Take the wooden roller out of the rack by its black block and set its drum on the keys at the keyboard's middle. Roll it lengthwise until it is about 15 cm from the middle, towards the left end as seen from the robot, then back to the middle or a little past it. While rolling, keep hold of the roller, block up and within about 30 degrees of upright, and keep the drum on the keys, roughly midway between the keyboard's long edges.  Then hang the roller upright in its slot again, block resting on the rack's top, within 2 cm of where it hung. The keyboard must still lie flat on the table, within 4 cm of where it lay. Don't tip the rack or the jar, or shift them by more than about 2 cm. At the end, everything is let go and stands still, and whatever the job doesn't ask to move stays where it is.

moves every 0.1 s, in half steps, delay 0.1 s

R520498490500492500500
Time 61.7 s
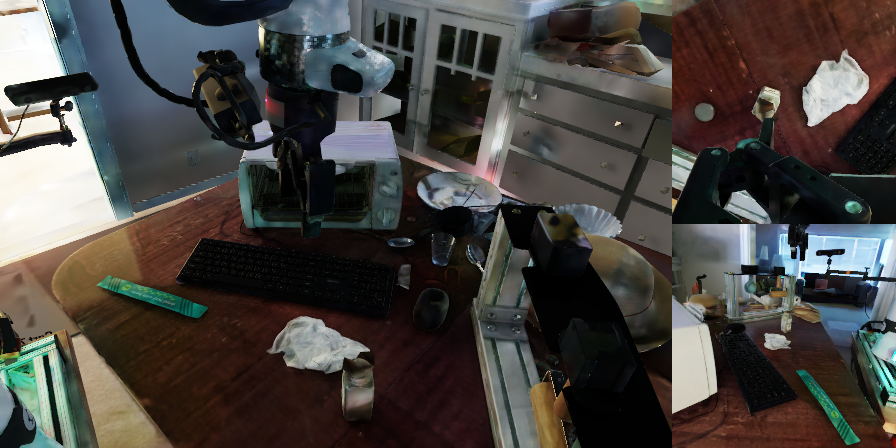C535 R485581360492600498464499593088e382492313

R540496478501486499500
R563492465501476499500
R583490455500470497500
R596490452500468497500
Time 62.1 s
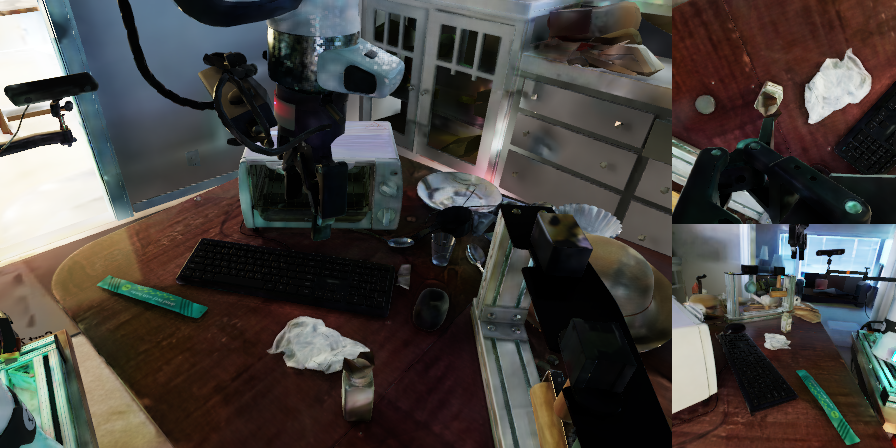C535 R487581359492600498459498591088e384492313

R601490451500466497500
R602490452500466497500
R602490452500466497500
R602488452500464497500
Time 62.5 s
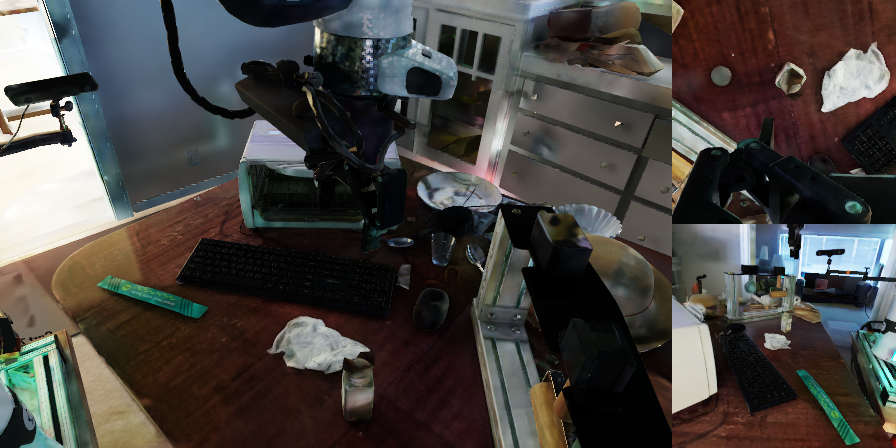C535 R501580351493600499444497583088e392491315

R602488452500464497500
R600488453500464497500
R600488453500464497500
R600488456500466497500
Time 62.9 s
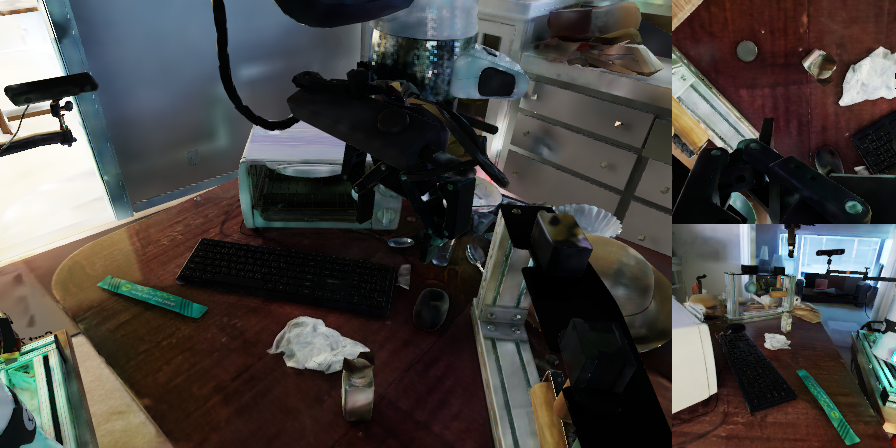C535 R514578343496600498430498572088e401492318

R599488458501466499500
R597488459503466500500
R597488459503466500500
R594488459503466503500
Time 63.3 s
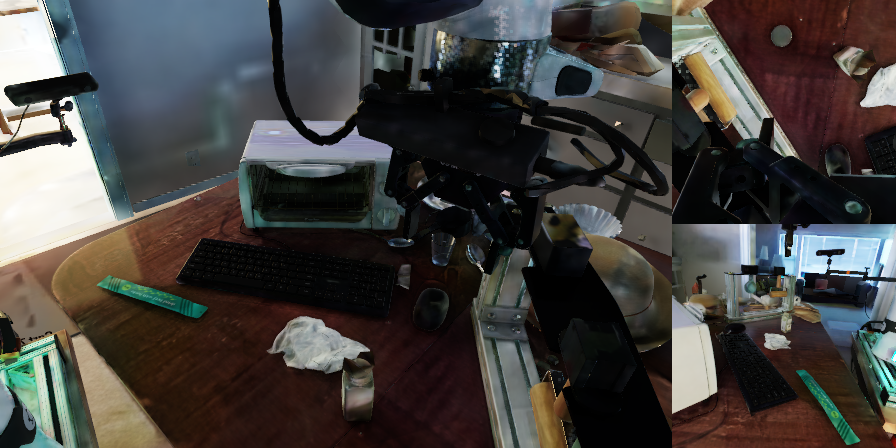C535 R527577336498600497419500559088e410494321

R594488459503464503500
R596486460504464502500
R597486459503464500500
R597486459503466500500
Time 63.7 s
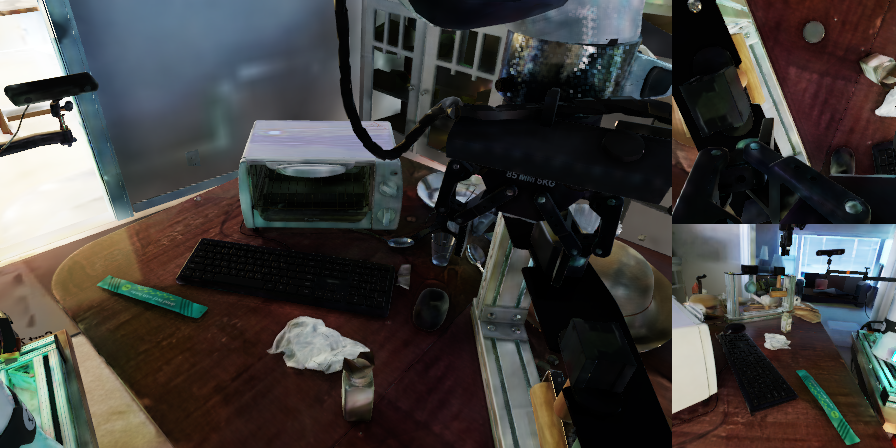C535 R538576330499600497411500546088e419496323

R591488461503468500500
R570490473503474503500
R562490477503478503500
R556490482503480503500
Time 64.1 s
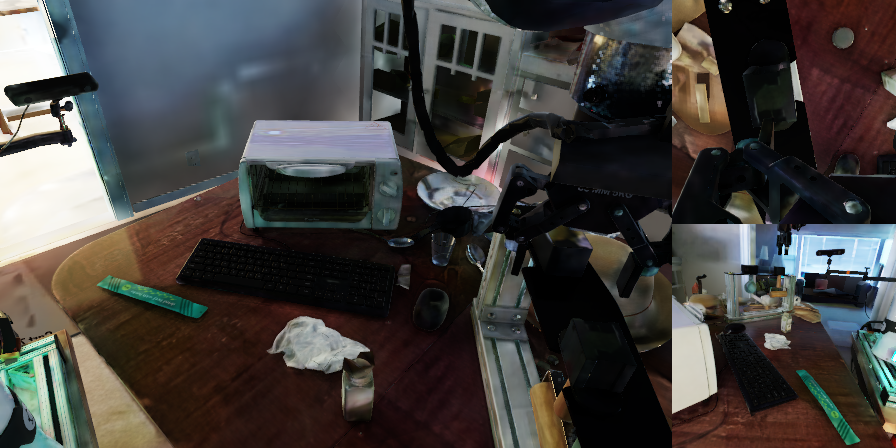C535 R551575323500600498405501531088e430502325

R552490483503482500500
R546490486503484500500
R536492489503486500500
R530492492504488502500
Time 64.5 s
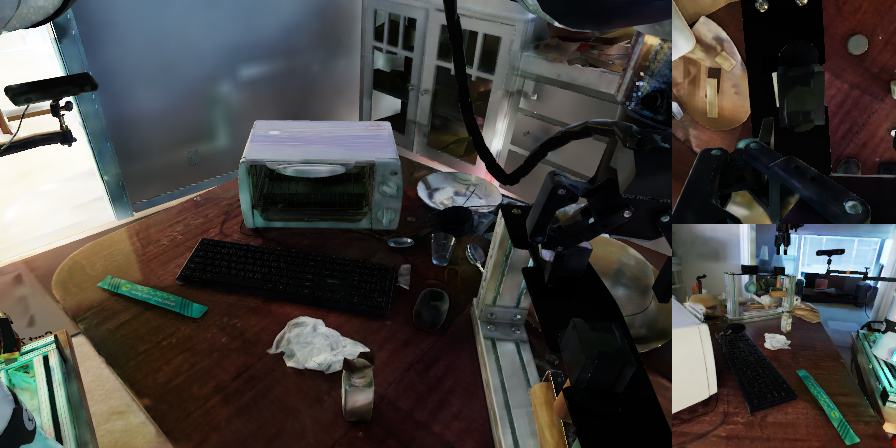C535 R557574320500600498403501524088e436506325

R526492493504490502500
R524492494504490502500
R524494494504490502500
R524494494504490502500
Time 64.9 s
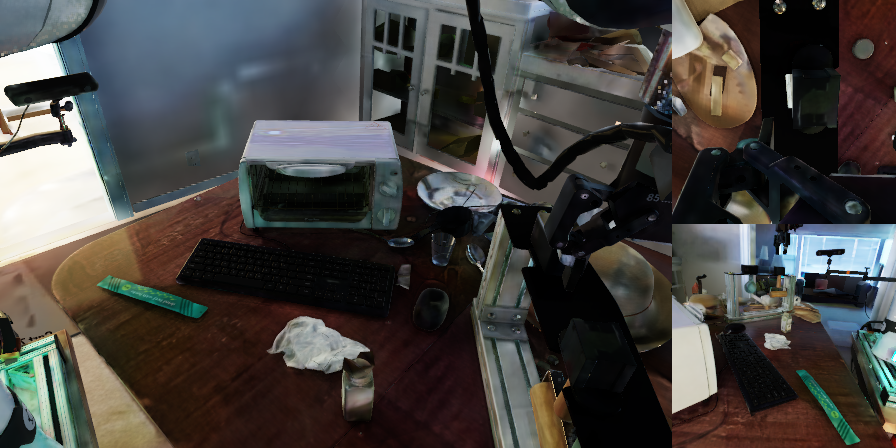C535 R560574319500600498402501521088e439508325

R521494497503492500500
R516494499503494500500
R511496503504494502500
R507496505504496502500
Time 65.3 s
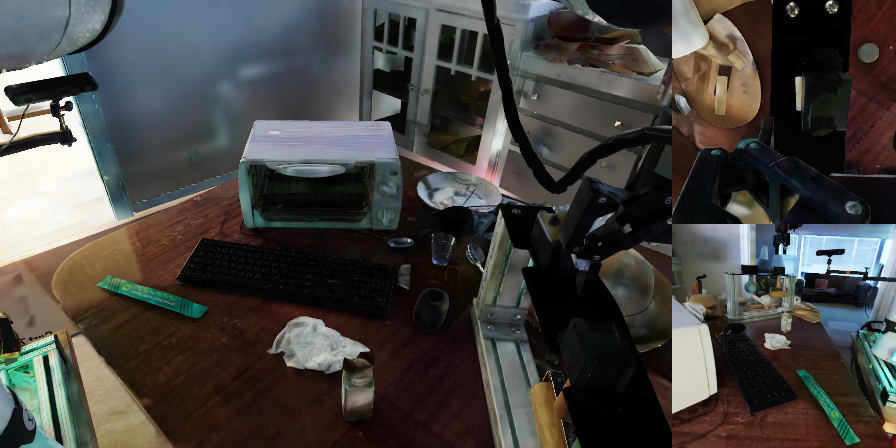C535 R562574318500600497402501518088e442510324

R505496503506496500500
R504496504506496500500
R503496503
R501496501
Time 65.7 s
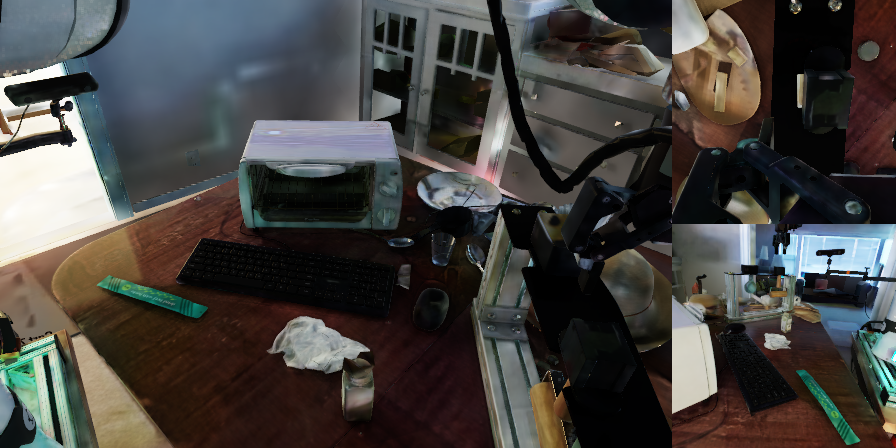C535 R563573318500600499401500517088e443510324

hold
hold
hold
hold
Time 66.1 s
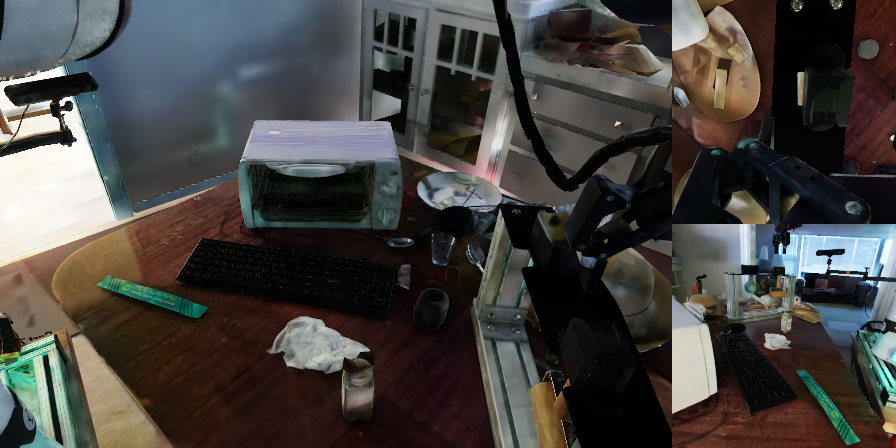C535 R563573318500600500401500516088e443511324

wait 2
R496518501
R490536504500502500500
R487560506
R485574508499504499500
R487560506
R486554505
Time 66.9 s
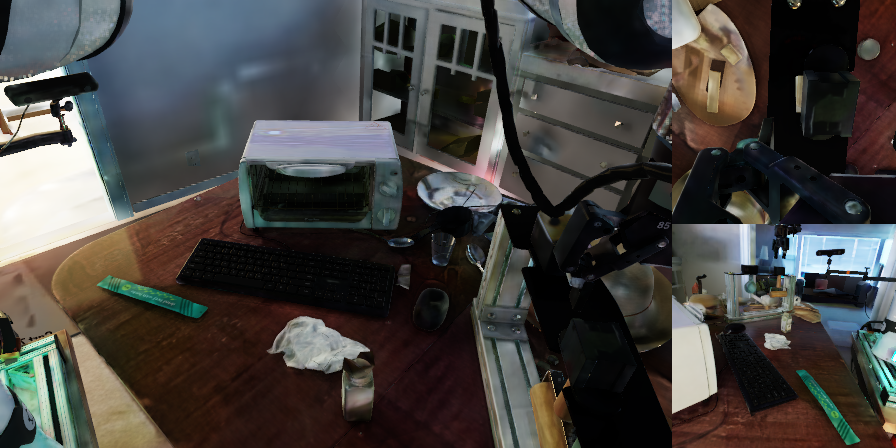C535 R562581319498600500401498516088e443511324

R487546506
R488542505
R488538505
R488532505
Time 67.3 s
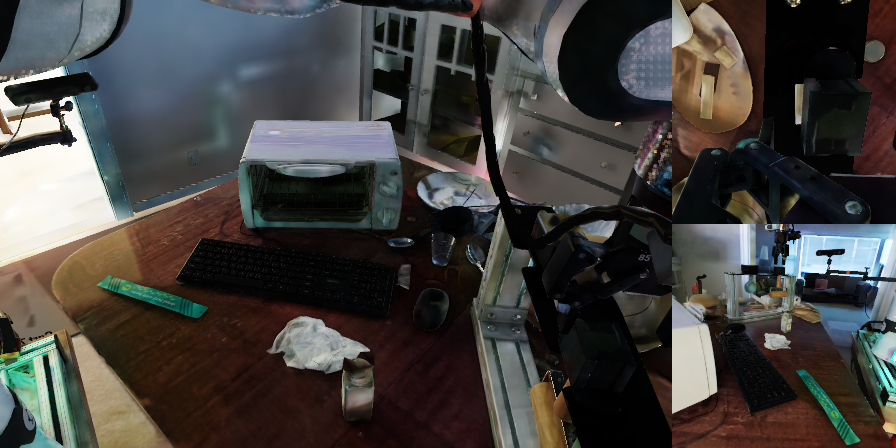C535 R562587319498600500401498516088e443511324

R488526505
R491522505
R491520505
R491520505
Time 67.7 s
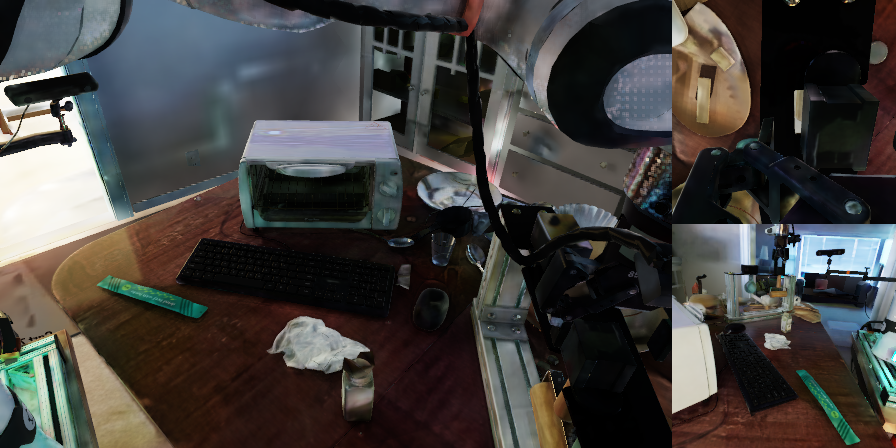C535 R561592319498600500401498516088e443511325

R491520505
R493516504
R494512505499502496460
R494506505499502496460
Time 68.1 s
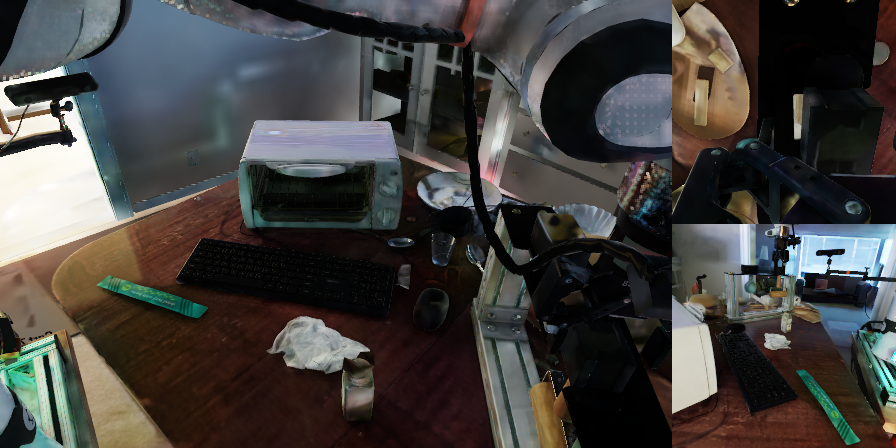C535 R561594319498600500401498516088e443511325

R494504505499502496460
R494502505499502496460
R494502505499502496460
R491502505497502497460
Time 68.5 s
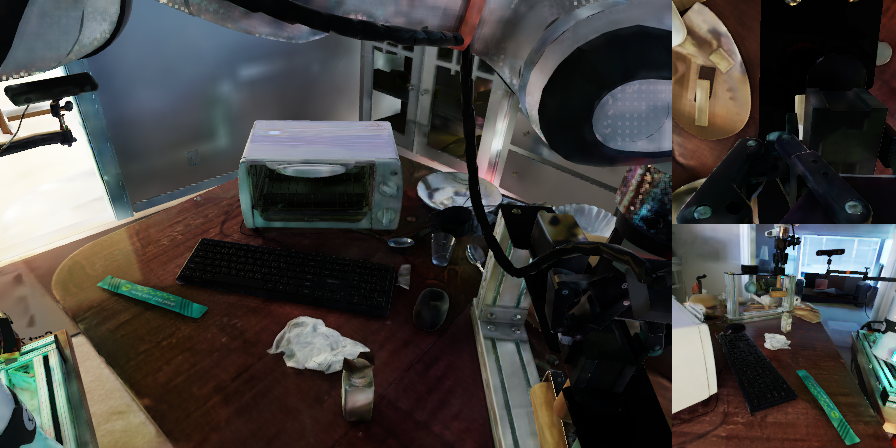C535 R561595319499600500401499516051e443511325

R491498502499502499460
R492498500499502499460
R493498498499502501460
R495498497
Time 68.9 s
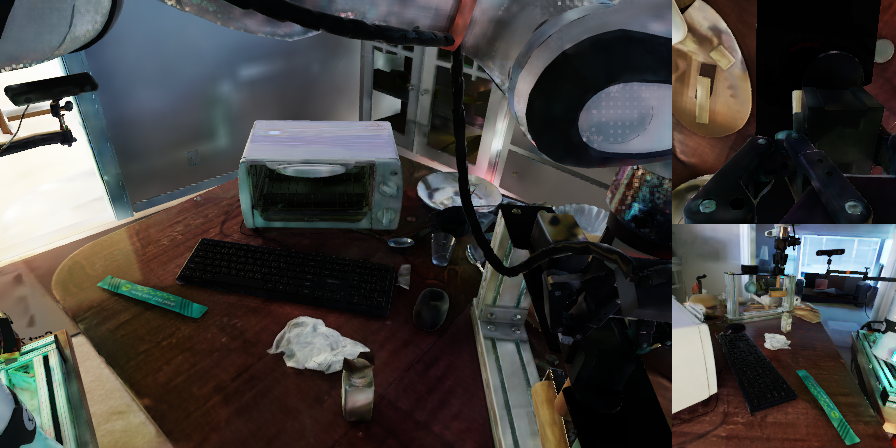C535 R561595320500600500401500517046e442510325

R499498496
R499498496
R499498496
R499498496
R499498496
R499498496
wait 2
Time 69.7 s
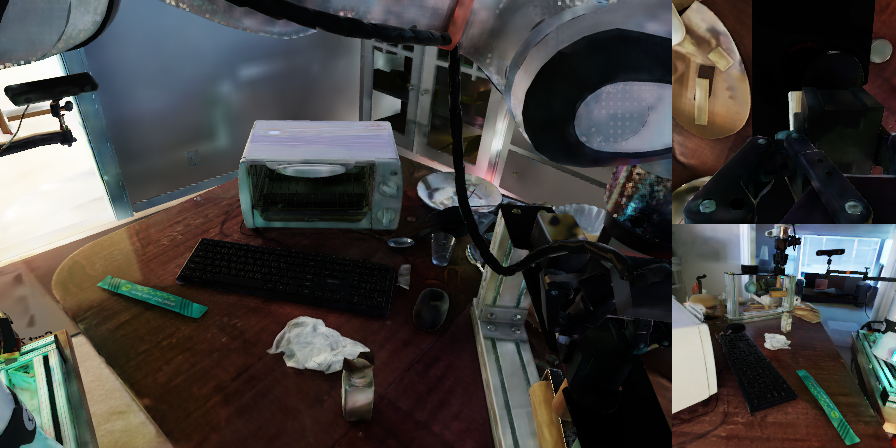C535 R560595320500600500402500517046e441509325

hold
hold
R504498502
R504498502
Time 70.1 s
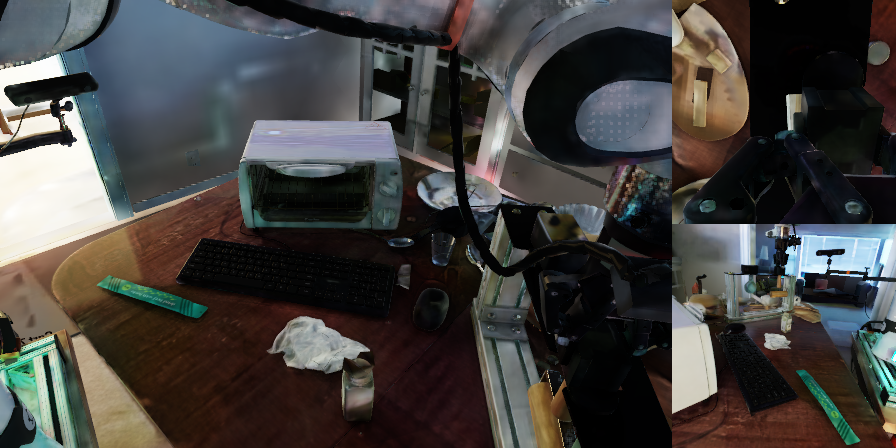C535 R560595319499600500402499517046e441509325

R506498500
R507498502
R507498502
R506500500
R504502502
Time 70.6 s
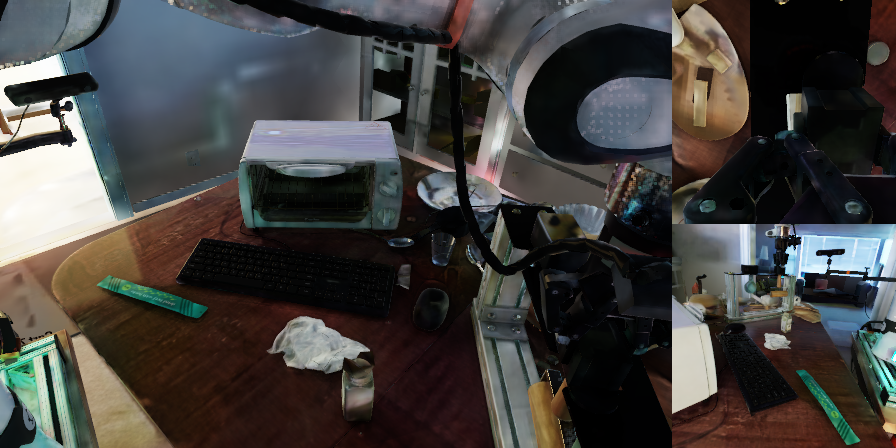C535 R560595319499600499401499517046e441510325

R504504502
R503504500
hold
hold
hold
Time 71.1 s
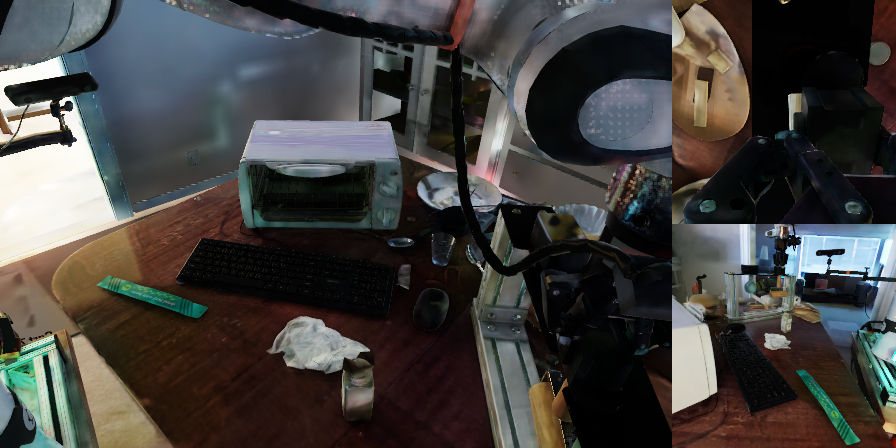C535 R560595319499600499401499517046e442510325

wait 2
R494484502
R486468502
R460464506
R433464509
R406468512
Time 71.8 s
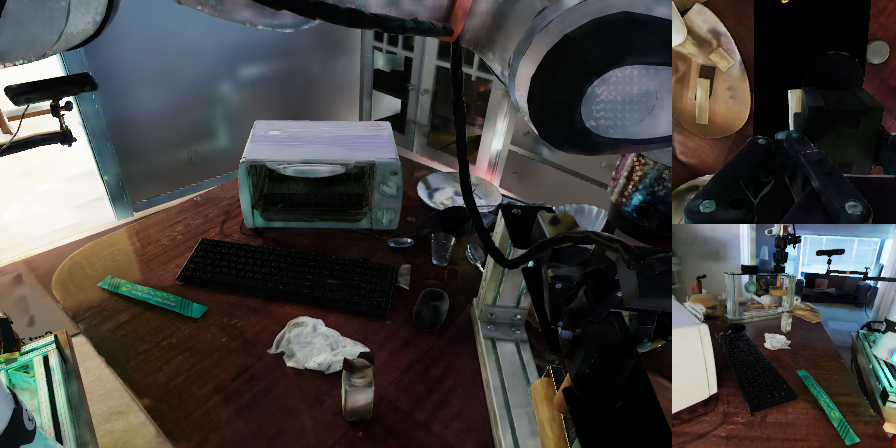C535 R560592319500600500401500517046e440509325

R386474513501500499490
R377478518
R375482523504500496490
R379486533
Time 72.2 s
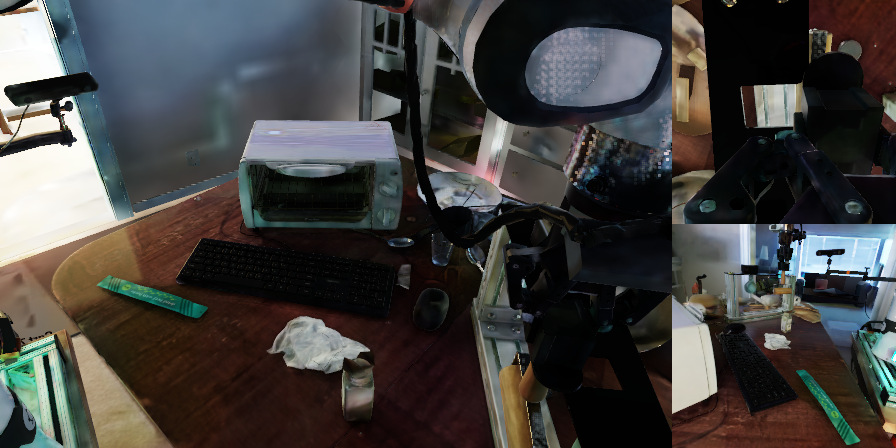C535 R548588321498600500402498517046e430502324

R383490543
R392494556
R398498566503500495490
R409500575502500493490
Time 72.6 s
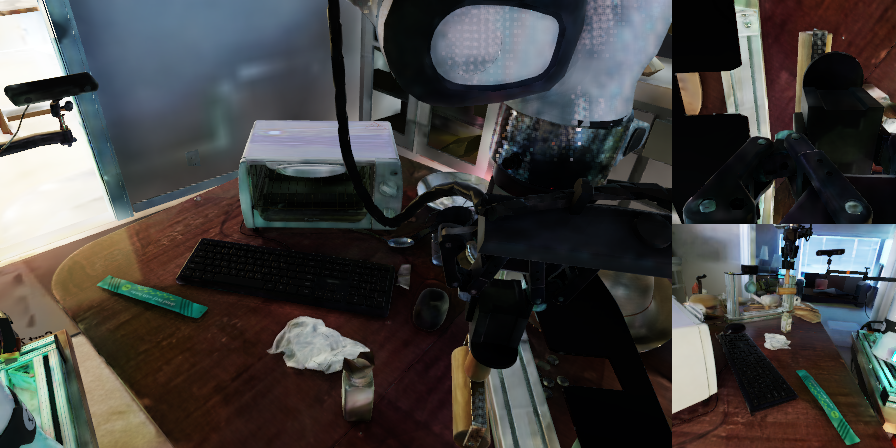C535 R536586325498600501402498518046e419496322

R419500580500502494490
R426500582500502494490
R430500581500500494490
R433502581500500494490
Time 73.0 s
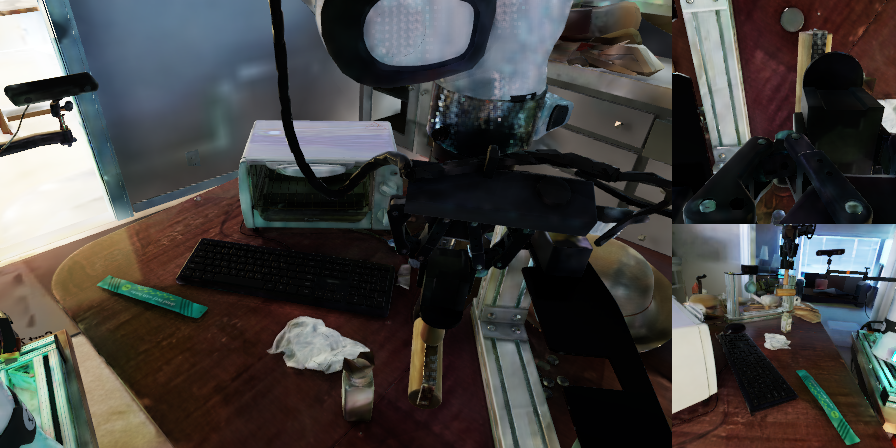C535 R525586337498600502402497519046e410494321

R433502578500500494490
R433502578499502493490
R435500577500502492490
R436502578500502492490
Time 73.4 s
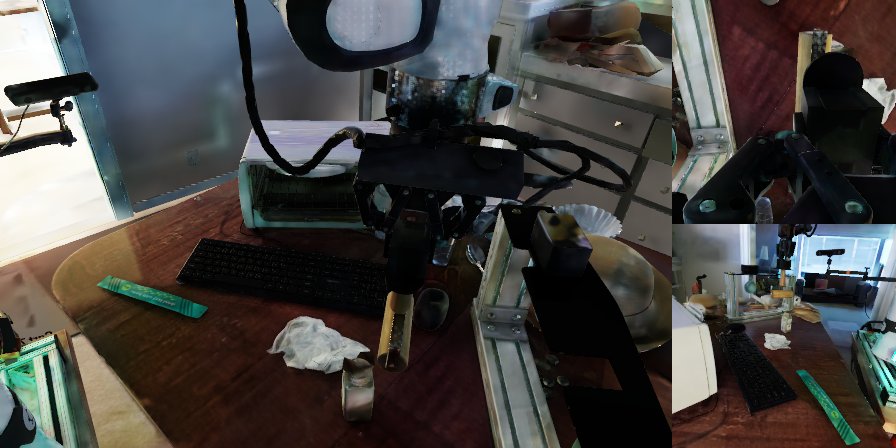C535 R517586352498600503402497519046e404492321

R435502577500500494490
R436504576500500494490
R437508577500502494490
R439510576502502493490
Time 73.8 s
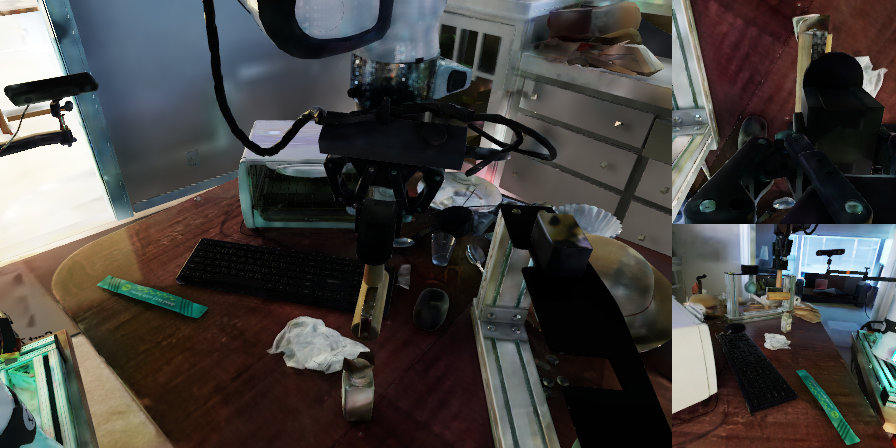C535 R509586364498600503402497520046e400492321

R437514577502502493490
R437516577502502493490
R437518577503502495490
R439522576503502495490
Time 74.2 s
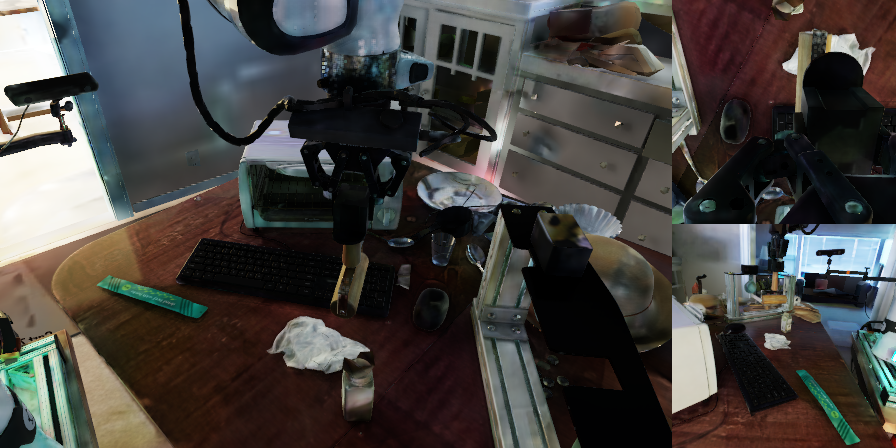C535 R501588376499600502402498521046e398492322

R439524576
R439526576
R439530576
R442534576
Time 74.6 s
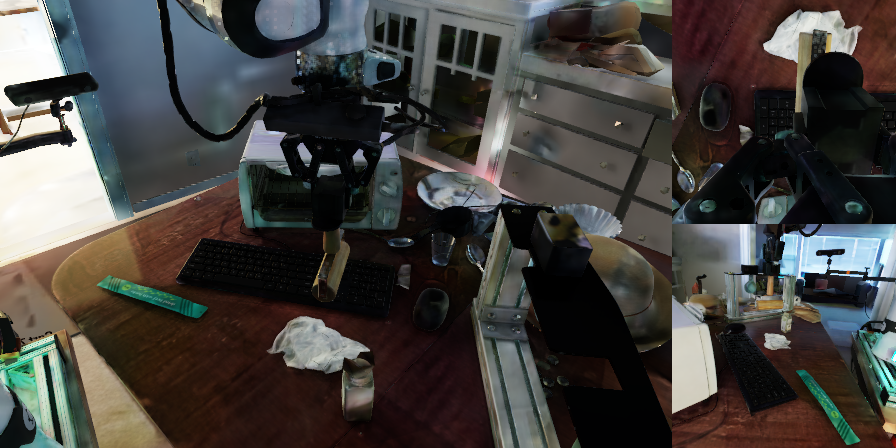C535 R494592388500600502402499521046e397492323

R443538577
R446542578
R447546576
R447548576
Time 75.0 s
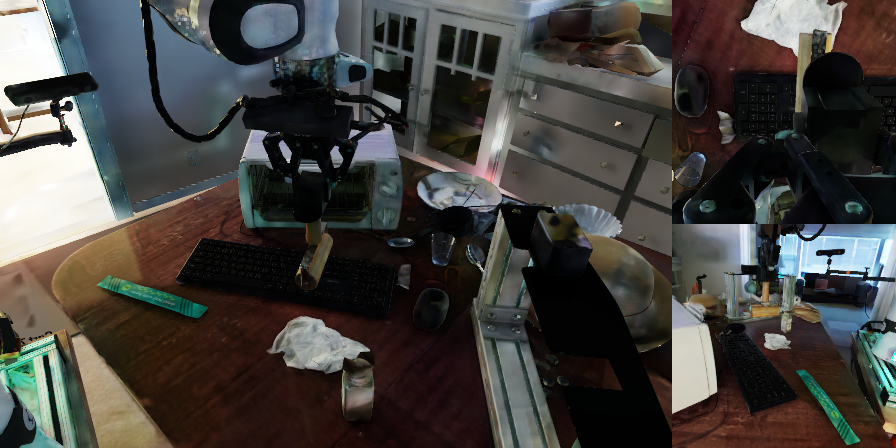C535 R486596399501600502402500521046e398492326

R449550575
R449552575504504499490
R449552575
R450552574
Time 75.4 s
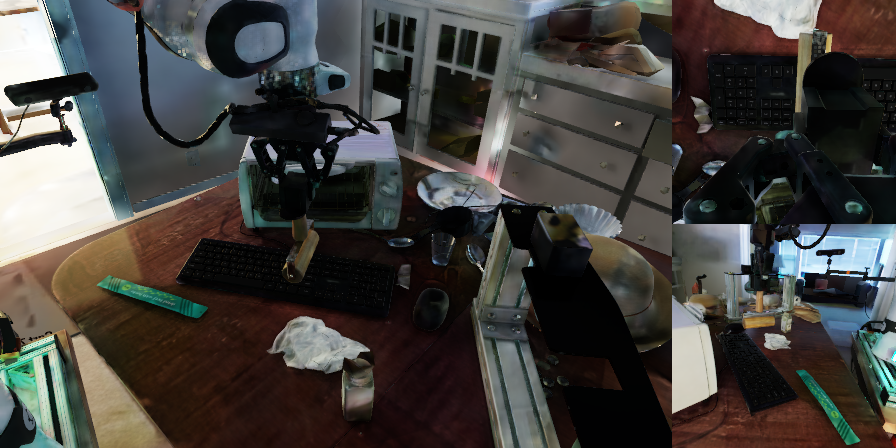C535 R480602409501600503402500521046e400492329

R454550568
R465538550
R474536540
R483534532
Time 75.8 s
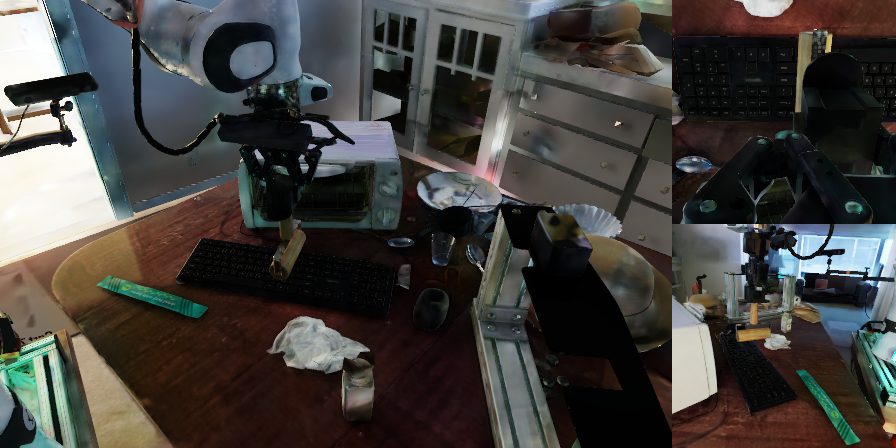C535 R473610420500600503403499523046e403494334

R487534528
R487532525
R489524521
R492520515
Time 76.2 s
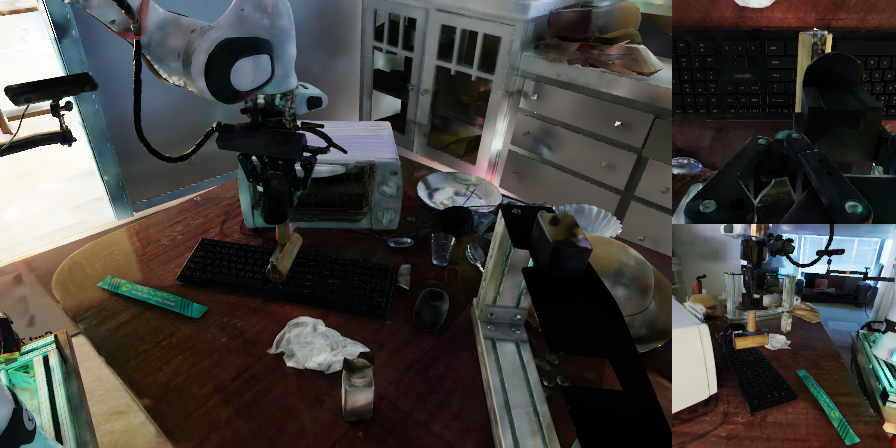C535 R471615423499600504403499523046e406495337

R495518512
R497518511
R494520511
R494520511
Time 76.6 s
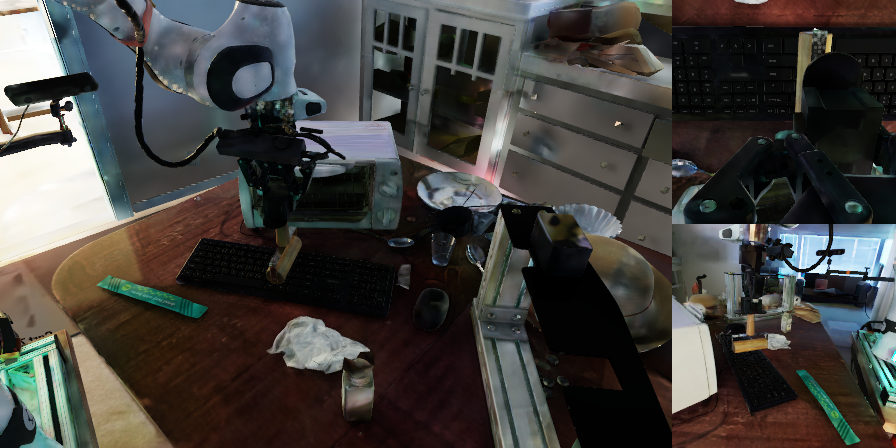C535 R470618424499600504403499523046e407495338

R492518509
R494512508
R494506505
R494502505
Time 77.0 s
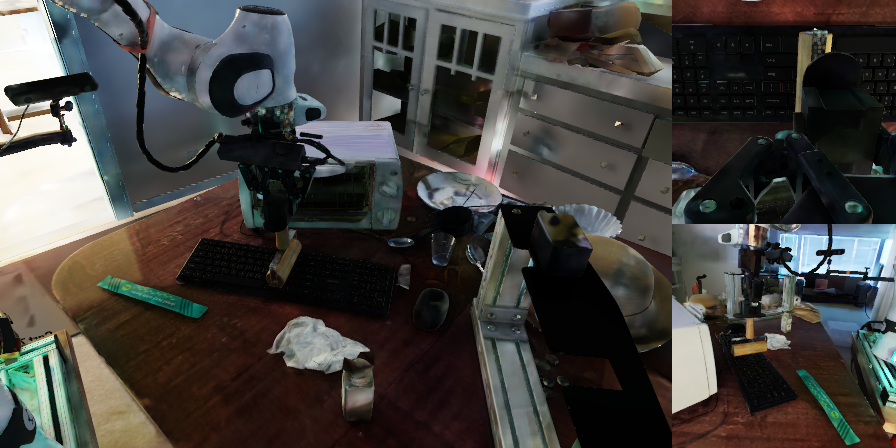C535 R470620425499600504403498523046e408496339

R494500505
R496500504
R494500502
R494500500
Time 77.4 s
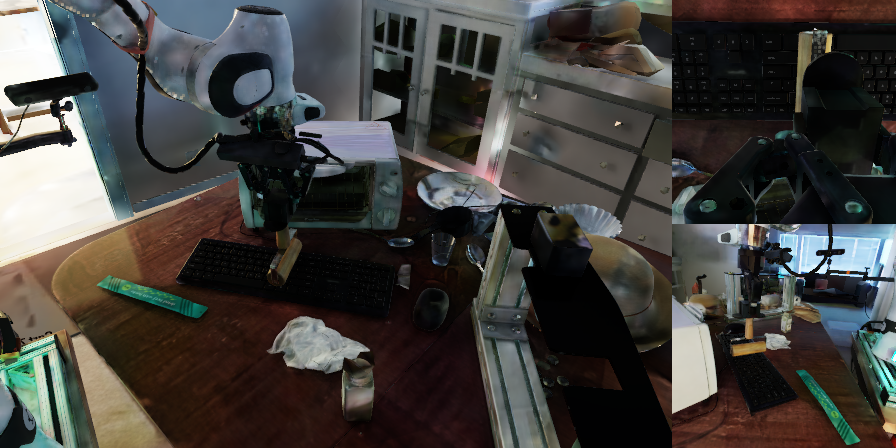C535 R470620426500600504403499523046e408496340

R496502496
R498502494
R498500494
R499498496
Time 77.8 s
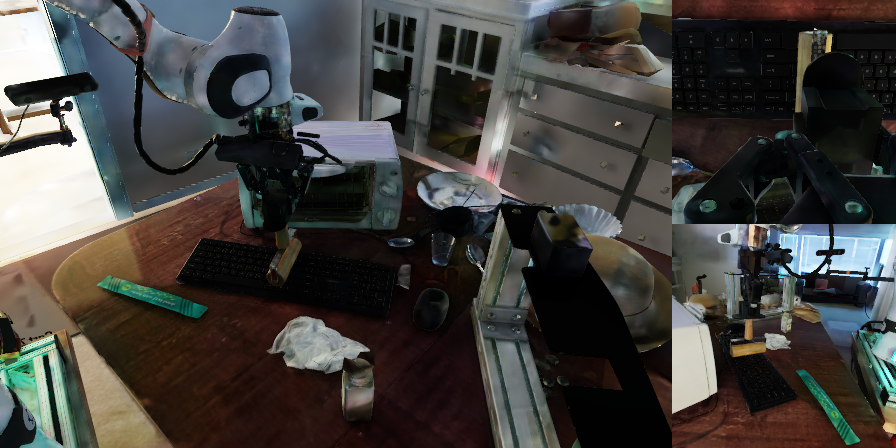C535 R470620426501600504403500523046e408496340

R500496497
R500496497
R500496497
R500496497
R500496497
hold
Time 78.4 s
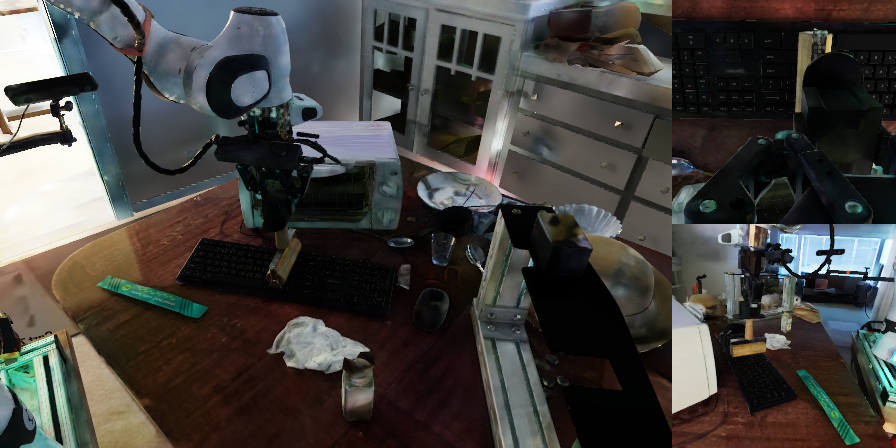C535 R469620426501600504403500523046e408496339

hold
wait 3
R500504500503500500490
R499510499
R499514501507502499490
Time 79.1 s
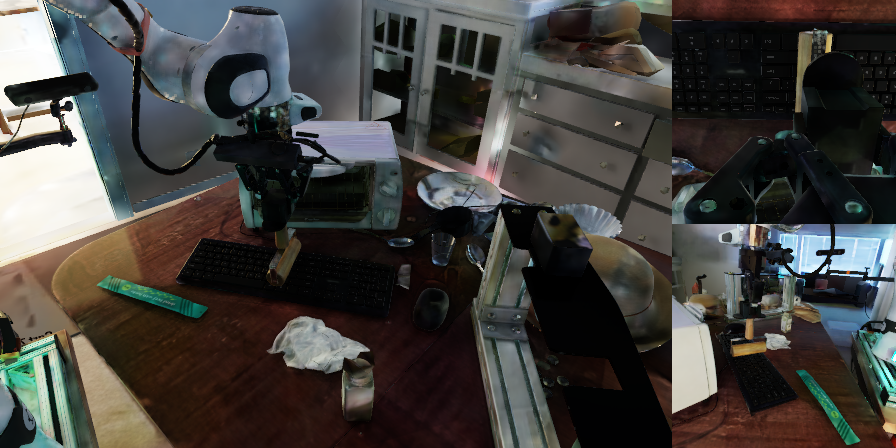C535 R469620426501600504403500523046e408496339

R499518501507502499490
R499516501506502500490
R499514501
R493512507
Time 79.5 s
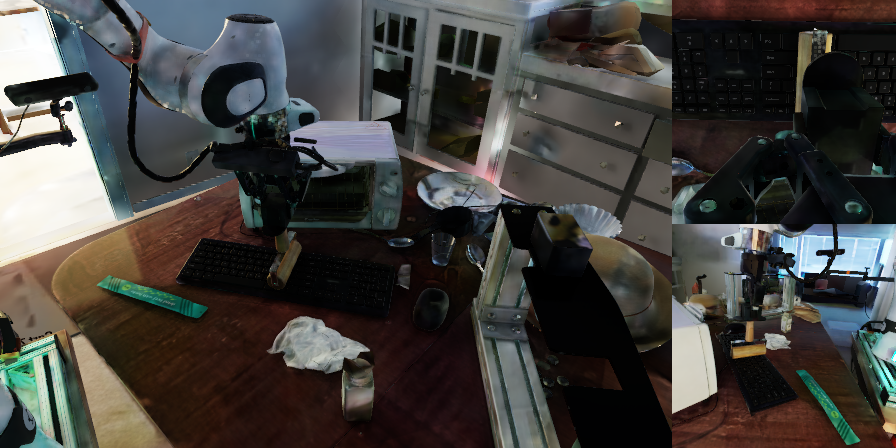C535 R469622425503600506403501523046e408496339

R487512509
R469514514
R452516518
R433514524
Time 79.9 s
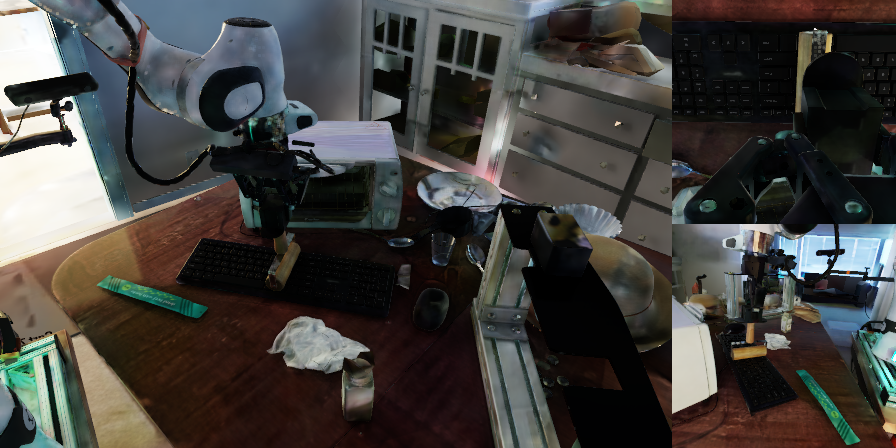C535 R468623425503600506403501523046e407496339

R421512525
R413512526
R414516523
R414516521
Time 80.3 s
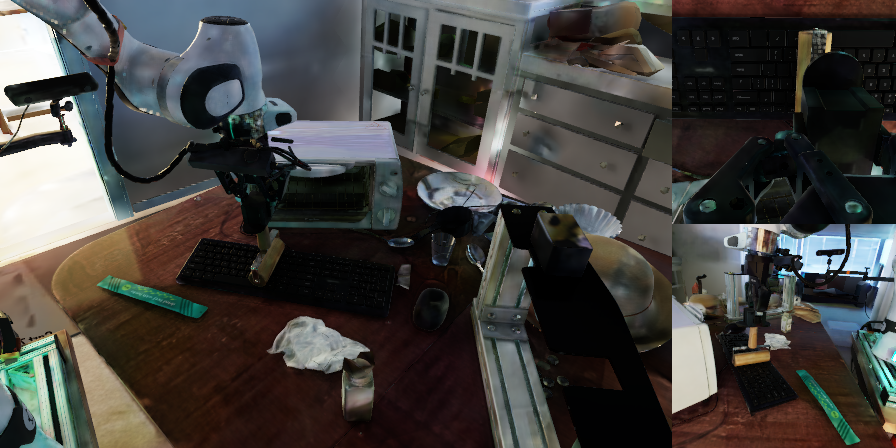C535 R458623429503600507403501523046e404495339

R415520519
R417520518
R417522518
R415520516
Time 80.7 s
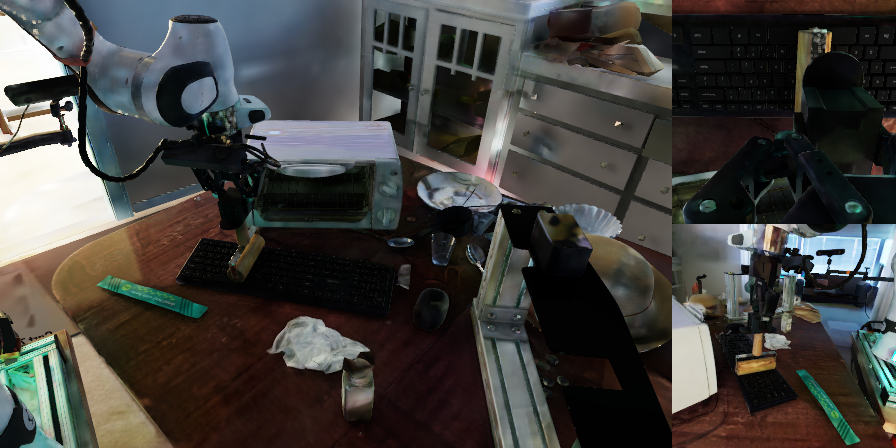C535 R446623432503600508403501523046e401494338

R415524516
R420526515
R426524513
R440524508
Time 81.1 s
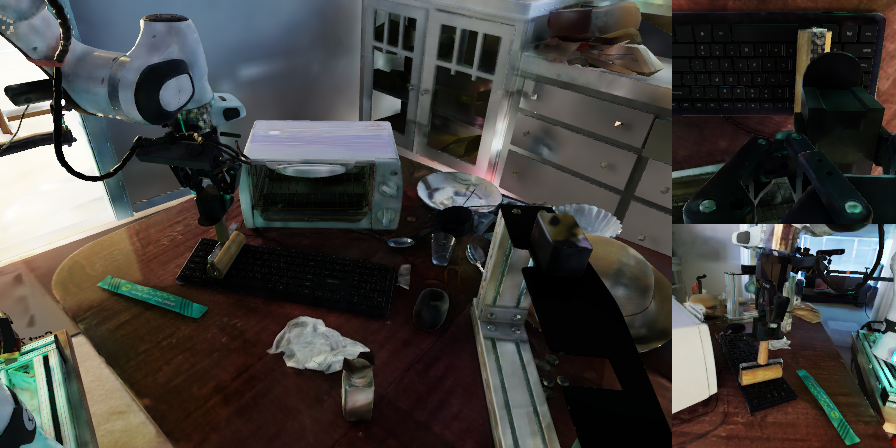C535 R435623435503600508403501524046e398494337

R452524506
R477526499
R498526494
R523528490
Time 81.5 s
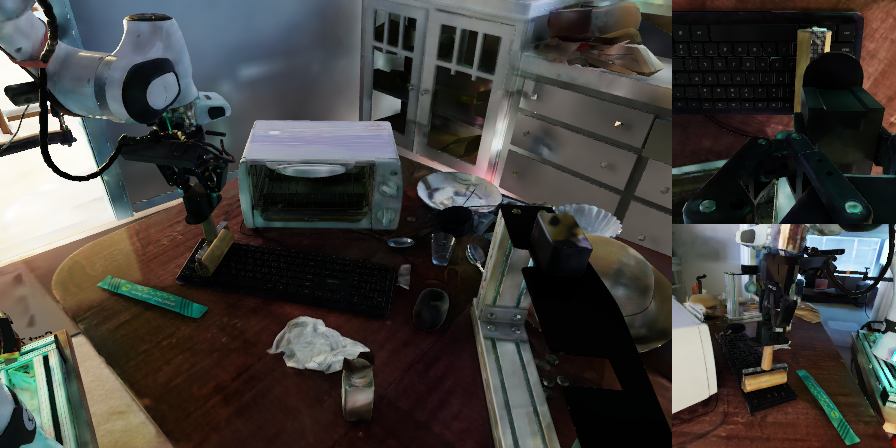C535 R430623436503600508403501524046e397494337

R545528484
R565530480
R579532478
R584532477497494503490
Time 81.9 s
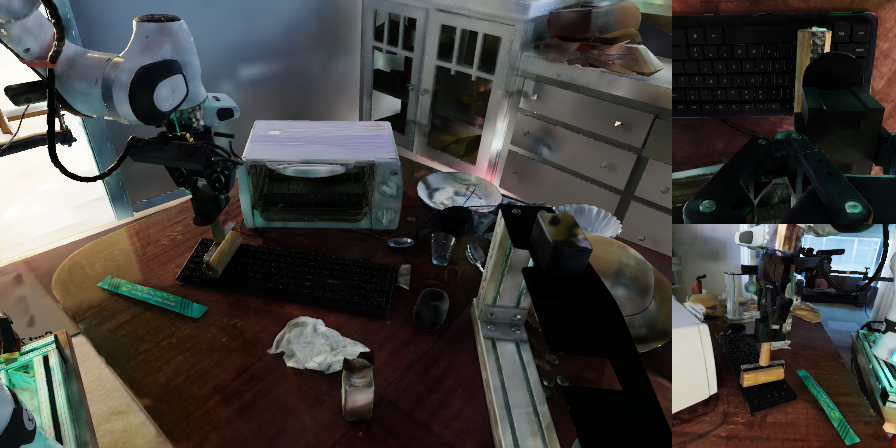C535 R434623435504600508403501525046e397494337

R583534479498494504490
R583538485498494504490
R583536488497494505490
R581534489497494505490
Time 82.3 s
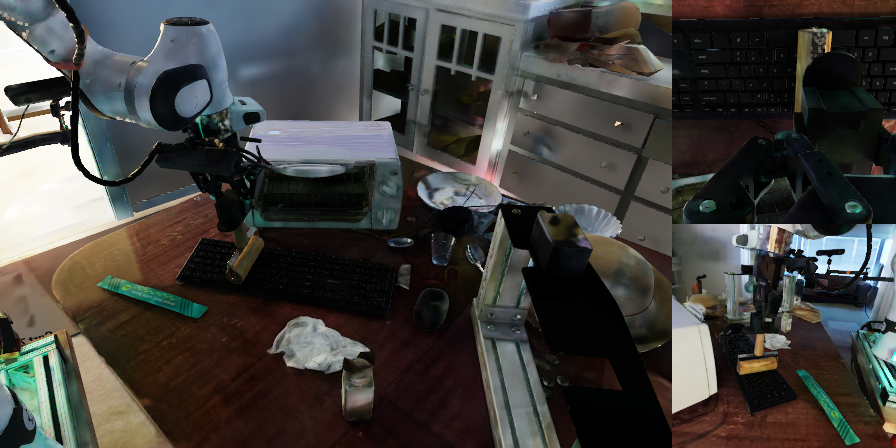C535 R448623430505600509403502525046e400494337

R583536491497494505490
R580540490498494507490
R576536492498494507490
R558534496497496508490
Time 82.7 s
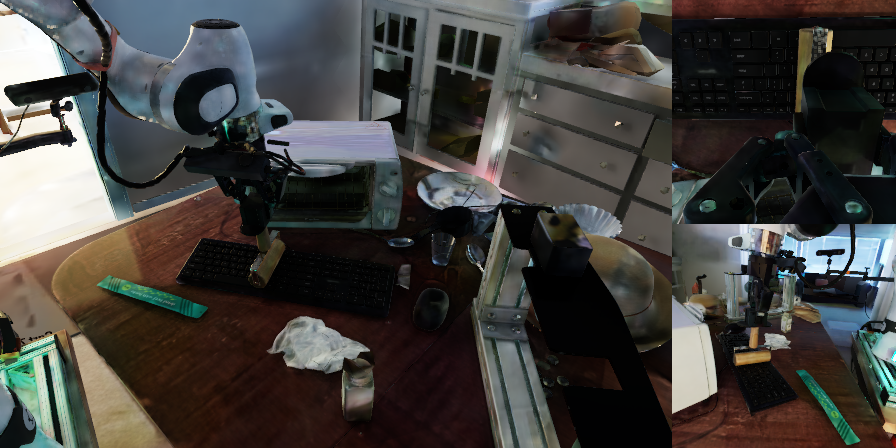C535 R459623428505599509403503525046e403495338

R548534497497496508490
R540534499497496508490
R534532502497494508490
R530534503497494508490
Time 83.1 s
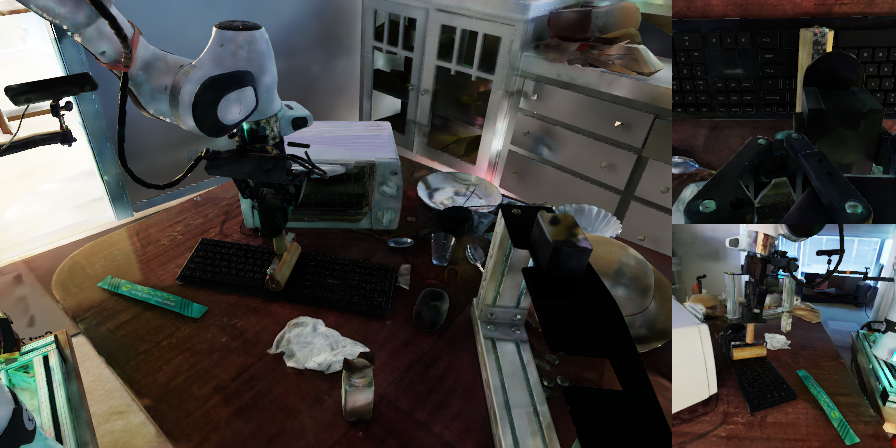C535 R468624425506599509403503526046e406495338

R524534503497494508490
R521536505497494508490
R521536505497496508490
R524536506497496508490
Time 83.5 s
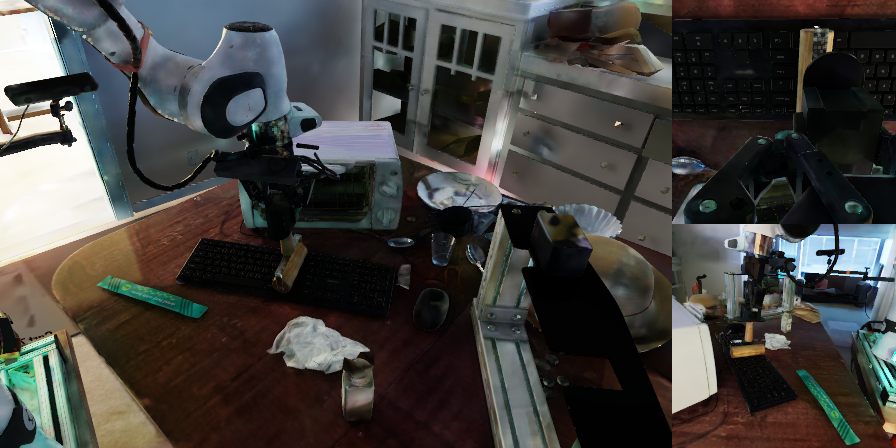C535 R472624424506599509403503525046e408496339

R525536504497496508490
R522540507498496507490
R517540507498496507490
R512536508498496507490
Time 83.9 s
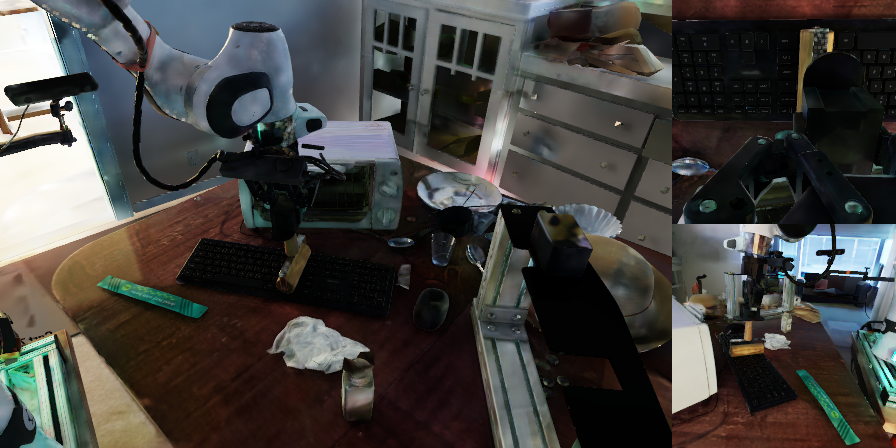C535 R474624424506599508403503525046e409496339

R512536508498496507490
R512536508498496507490
R500500500500500500490
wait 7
R502480496
R505458493
R513434478
